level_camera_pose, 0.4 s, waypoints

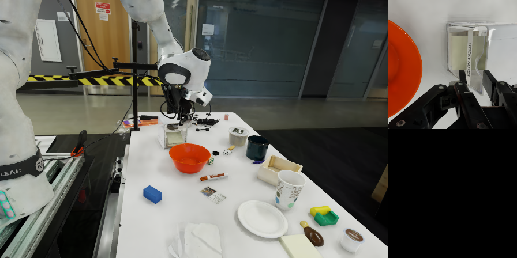R -33 349 904, -18 88 43, -35 -47 81, 24. Camera 514, 3 39 92, 100 -8 0
R492587476482588543465453581024

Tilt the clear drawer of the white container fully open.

R490593478482588543465453581024
